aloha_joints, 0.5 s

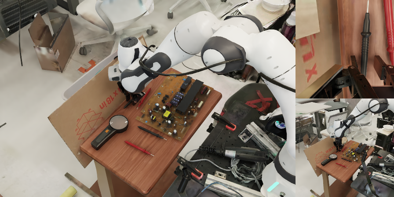R joints 2 54 4 -90 -5 145 -86, 680 79 13, 0 1 -100, -99 -10 0, 34. Camera -7 684 1165, 43 -45 -78, -72 -70 0
[0.041, 0.942, 0.076, -1.567, -0.095, 2.527, -1.505, 0.39]

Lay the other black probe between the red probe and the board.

[0.041, 0.940, 0.075, -1.569, -0.095, 2.528, -1.505, 0.35]
